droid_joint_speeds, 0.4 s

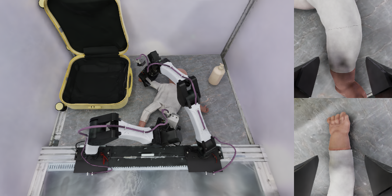R joints 27 143 126 -44 -18 -25, 487 -6 32, 25 50 -83, 85 -53 -6, 87. L joints -85 112 67 -12 -42 -46, 130 -116 31, 70 -34 -63, -44 -90 -1, 82. Camera -181 -8 937, 50 1 -86, 0 -100 -1

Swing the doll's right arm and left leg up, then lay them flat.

[-0.01, -0.09, -0.15, 0.32, -0.11, 0.02, 0.70, 0.01, -0.01, 0.04, -0.16, 0.09, -0.02, 0.67]
